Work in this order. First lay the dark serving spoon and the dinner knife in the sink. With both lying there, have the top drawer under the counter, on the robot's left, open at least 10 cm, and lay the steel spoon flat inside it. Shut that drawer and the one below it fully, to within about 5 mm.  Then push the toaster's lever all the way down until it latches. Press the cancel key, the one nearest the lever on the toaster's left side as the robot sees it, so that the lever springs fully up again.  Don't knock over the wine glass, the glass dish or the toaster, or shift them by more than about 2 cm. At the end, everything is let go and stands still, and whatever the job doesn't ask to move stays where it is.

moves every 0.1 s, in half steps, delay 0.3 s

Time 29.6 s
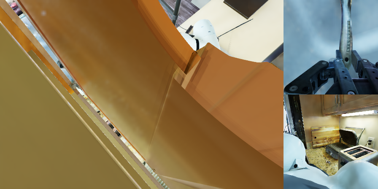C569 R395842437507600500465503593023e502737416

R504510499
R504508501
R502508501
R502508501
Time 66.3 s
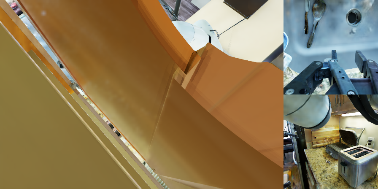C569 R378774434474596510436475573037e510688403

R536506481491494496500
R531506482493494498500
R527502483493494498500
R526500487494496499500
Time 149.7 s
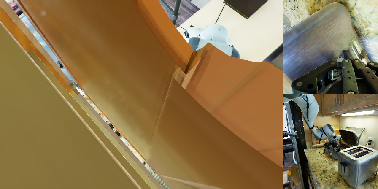C569 R494784298445568547506560420001e563668359

R526488489
R523490492501506504500
R521492493501506504500
R521494493500506502500
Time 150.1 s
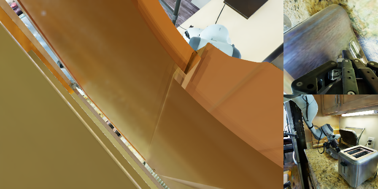C569 R496783298444568547507560421001e564667359

R520494491
R518494489
R514496490
R506500492
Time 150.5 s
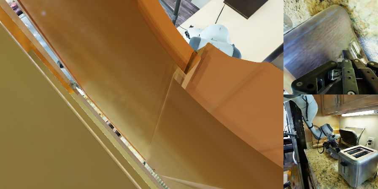C569 R497782298444568548506561421001e564667359

R501502496
R498504499
R498506499
R496506499
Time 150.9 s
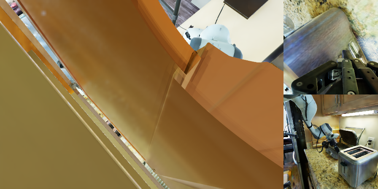C569 R499781297444567549504561421001e565667359

R496506499
R496506499
R496506499
R496504499
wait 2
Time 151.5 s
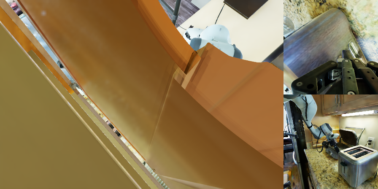C569 R499781297445567549504561421001e565667358

hold
hold
hold
R525484508500498500540
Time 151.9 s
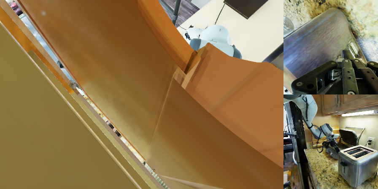C569 R499782297445567549504561421001e565668358

R547468517500498500540
R572450534497496497540
R591436552492492494540
R586434565484484485540
R574438575476478477540
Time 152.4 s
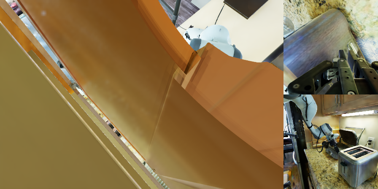C569 R501781296445568549504561421017e566667359

R560450578468472469540
R553456582465468465539
R550460585465466465530
R551464580467468467522
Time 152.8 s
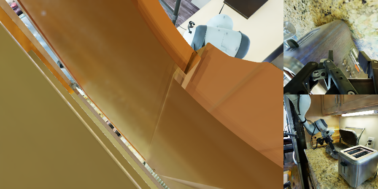C569 R511773300447574541513555418053e570657370

R545472567473472474512
R541476558476476479500
R537480549479478482500
R533484541482480484500
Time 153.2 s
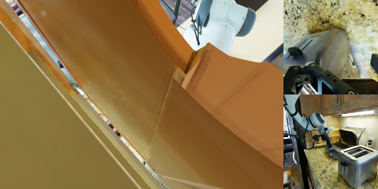C569 R516768308456587523531538413086e573646389

R528486536484482485500
R522488530487486489500
R519488528487486491500
R521488526487486491500
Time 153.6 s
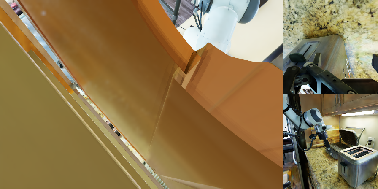C569 R520766313462592512541528413088e576643401

R521488526485486489500
R518490522488488493500
R515490519490490494500
R514494515493492498500
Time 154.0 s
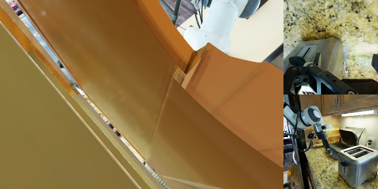C569 R521765316467594507546522414088e578642407

R513496511493494498500
R511498510493494498500
R510498508494494499500
R508496508496496499500
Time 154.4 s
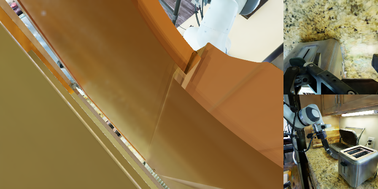C569 R522764317469595504549520415088e579641411

R506496507
R503496503
hold
hold
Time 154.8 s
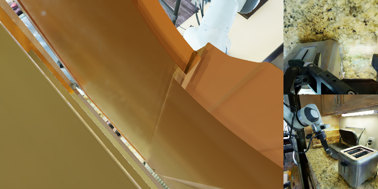C569 R523764318469595501550517415088e579641412

hold
hold
hold
hold
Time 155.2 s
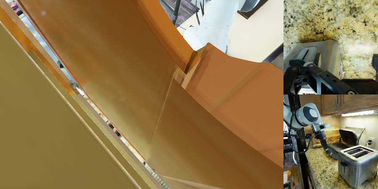C569 R523763319469595500551517416088e580641414

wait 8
R497498497
hold
hold
hold
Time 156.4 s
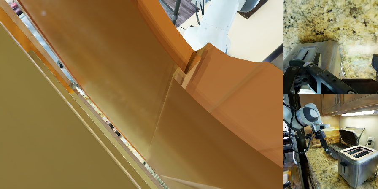C569 R523764319469595501551517416088e580641414

hold
hold
hold
hold
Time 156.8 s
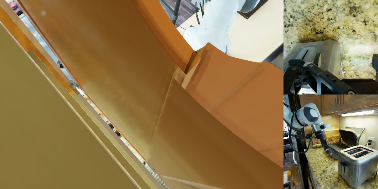C569 R523763318469595500551517416088e580641413

done
